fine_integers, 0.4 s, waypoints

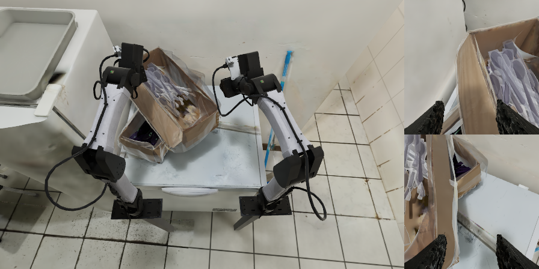R 405 -116 372, 63 35 -69, 42 -90 -7, 48. L 444 261 405, 70 35 -62, 38 -92 -10, 49. Camera -164 -18 1021, 48 1 -88, -2 -100 -2
40490,-11594,37151,-26378,-5460,-10958,4810,44383,26054,40454,-25817,-4445,-12122,4900

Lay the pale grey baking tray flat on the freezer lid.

33395,-26463,38737,-27672,-2747,-10730,4894,40327,33842,50196,-24506,605,-12372,4920
